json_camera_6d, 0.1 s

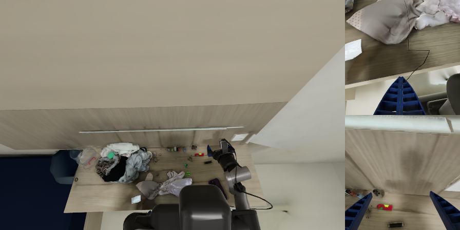R 288 199 1156, -12 -40 91, 99 -14 7, 102. L -152 659 1193, 13 -34 93, 99 13 -9, 0. Camera 1360, -2 -49 -87
{"right": {"position": [0.288, 0.199, 1.156], "rotation": [-0.098, -0.905, -0.414, 0.988, -0.138, 0.070], "gripper": 0.102}, "left": {"position": [-0.152, 0.659, 1.193], "rotation": [0.086, -0.932, -0.352, 0.988, 0.126, -0.093], "gripper": 0.000}}

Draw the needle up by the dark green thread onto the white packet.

{"right": {"position": [0.288, 0.199, 1.156], "rotation": [-0.098, -0.905, -0.414, 0.988, -0.138, 0.070], "gripper": 0.102}, "left": {"position": [-0.172, 0.632, 1.144], "rotation": [0.085, -0.934, -0.346, 0.989, 0.121, -0.085], "gripper": 0.000}}
